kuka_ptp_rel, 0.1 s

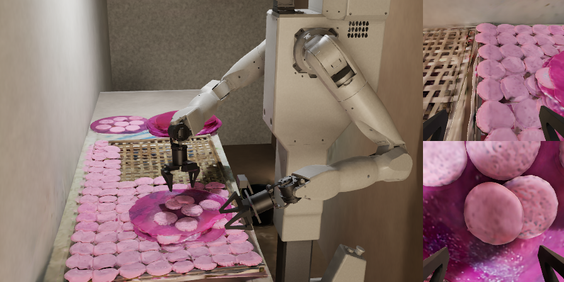R joints -47 -26 76 94 22 -39 73, 473 69 97, -3 19 -98, 92 39 4, 88. L joints -38 8 33 -122 17 22 22, 361 474 179, 92 4 -38, 4 -100 0, 89. Camera 547 1796 909, -10 -93 -34, -99 11 0

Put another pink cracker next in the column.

R: PTP_REL {A1 0.92, A2 0.45, A3 -0.89, A4 -0.12, A5 1.11, A6 -0.24, A7 0.27}
R: GRIP(90.0)
